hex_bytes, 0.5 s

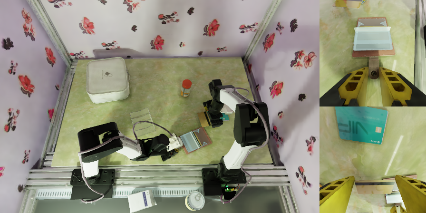R 273 926 468, -1 100 1, 23 1 -97, 84. L 81 959 310, 71 65 27, 36 0 -93, 20. Camera 972, 0 87 50, 100 0 0

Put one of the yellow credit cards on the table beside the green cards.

85F68C87F80E80291420D800800800800800800D39
